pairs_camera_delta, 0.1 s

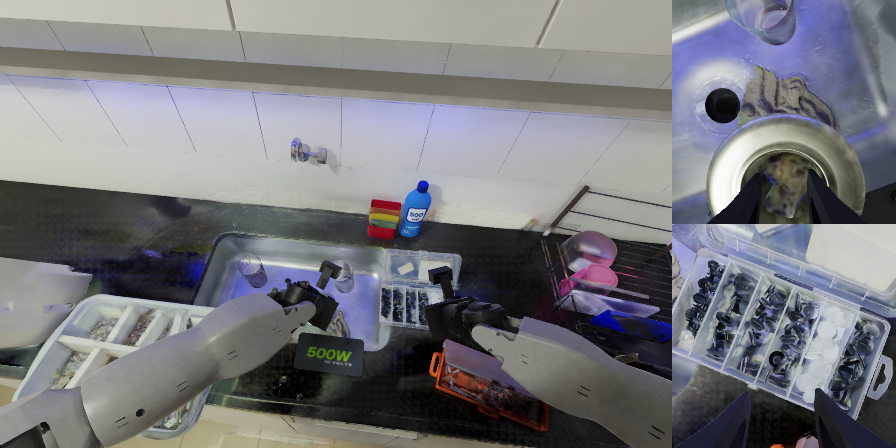R 225 204 756, -12 16 98, 96 -21 15, 39. L -39 203 804, 16 28 95, 88 40 -27, 28. Base. Head 0 54. Camera 820, 0 -59 -80

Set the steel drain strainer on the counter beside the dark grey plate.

R: position x=+0 y=+0 z=+0 grip=+1 | L: position x=+45 y=+60 z=-33 rotation rx=-3.3 ry=+4.2 rz=+5.0 grip=+19
